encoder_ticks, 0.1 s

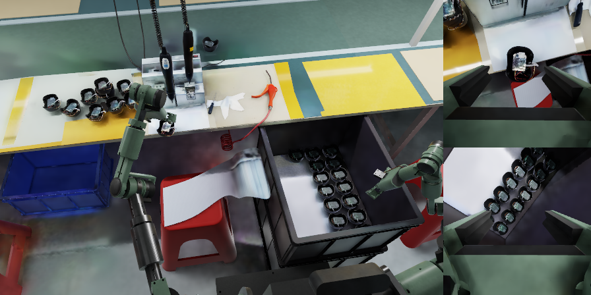R joints 137 -51 -80 -117 63 142 1, 408 -443 -56, 29 2 -96, 62 -76 17, 75. L joints -3 63 -51 -47 -57 100 -12, 747 419 108, 38 -10 -92, -25 -97 0, 75. Camera -103 277 1127, 55 -8 -83, -14 -99 0
3606,1462,1141,713,2760,3665,2061,75,2017,2761,1470,1511,1394,3191,1911,75

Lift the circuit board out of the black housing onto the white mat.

3606,1462,1141,713,2760,3665,2061,75,2012,2774,1471,1555,1385,3168,1980,36
